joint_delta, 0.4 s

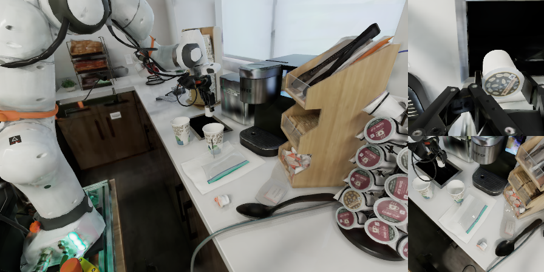R joints 14 19 13 -107 -12 134 36, 606 273 124, 16 -1 -99, 5 100 0, 50. Camera 225 -552 477, 33 81 -49, 90 -42 -9

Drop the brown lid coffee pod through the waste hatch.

R511534502538497483510480
